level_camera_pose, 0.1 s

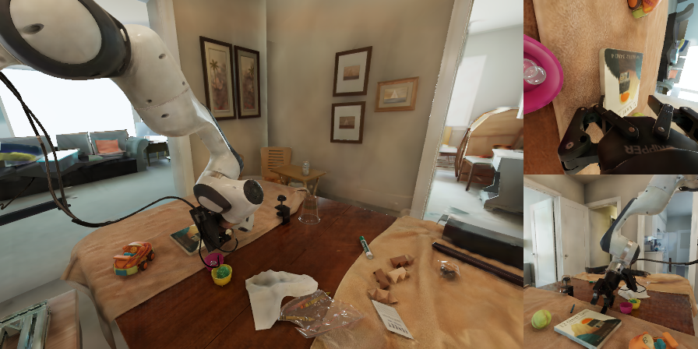R -207 427 679, -54 67 51, -49 -75 45, 88. Camera 476, 0 29 96, 100 1 0
R448607420446567551451425545088

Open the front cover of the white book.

R447604421447568551451427547088
